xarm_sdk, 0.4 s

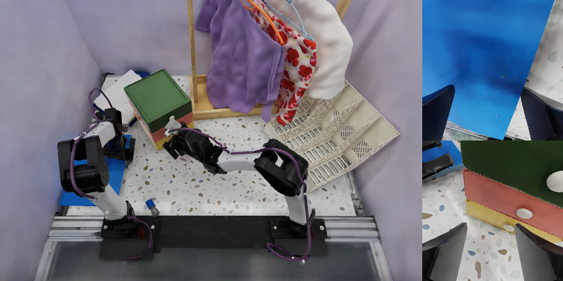R 313 167 123, 59 77 -26, 81 -57 16, 65. L 256 404 26, 6 27 -96, 3 -96 -27, 87. Camera -167 11 968, 49 0 -87, 0 -100 0
right.set_servo_cartesian([313.5, 167.4, 123.0, 148.0, -72.4, 85.8])
right.set_gripper_position(639)
left.set_servo_cartesian([256.2, 403.6, 25.6, -164.3, -3.8, 0.7])
left.set_gripper_position(850)

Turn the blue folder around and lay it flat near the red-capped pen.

right.set_servo_cartesian([269.6, 201.0, 128.8, 120.2, -66.6, 133.0])
right.set_gripper_position(646)
left.set_servo_cartesian([248.7, 422.7, 32.4, -162.7, 2.3, 0.9])
